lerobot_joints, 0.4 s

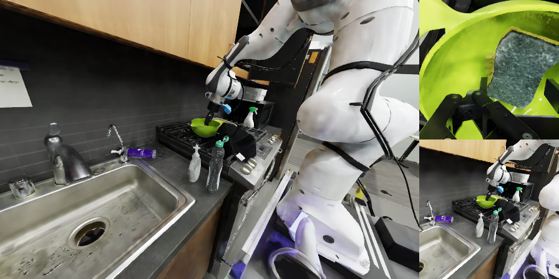R joints -42 19 22 -124 11 151 -60, 581 -183 132, 23 12 -97, -50 87 -1, 70. Camera 73 444 382, 55 -74 -38, -77 -63 13
{"j1.pos": -41.7, "j2.pos": 18.5, "j3.pos": 22.0, "j4.pos": -124.1, "j5.pos": 10.8, "j6.pos": 150.5, "j7.pos": -60.3, "grip.pos": 80}

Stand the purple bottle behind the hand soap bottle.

{"j1.pos": -41.9, "j2.pos": 9.0, "j3.pos": 23.8, "j4.pos": -125.9, "j5.pos": 10.8, "j6.pos": 145.2, "j7.pos": -58.5, "grip.pos": 80}
